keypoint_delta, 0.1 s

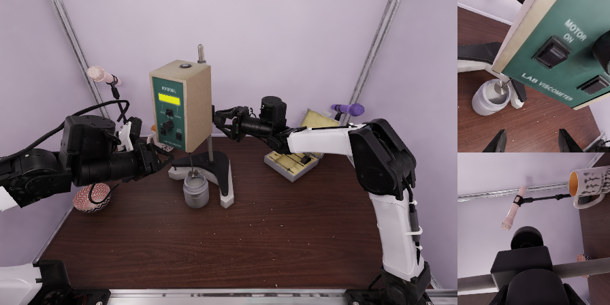R -30 368 623, -91 3 42, 0 100 -9, 47. L -165 355 405, 57 46 68, 77 -59 -24, 47. Camera 641, 0 63 77, 100 0 0

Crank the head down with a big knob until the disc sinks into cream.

R500502500494504484508493518 L500500500497503501503497499
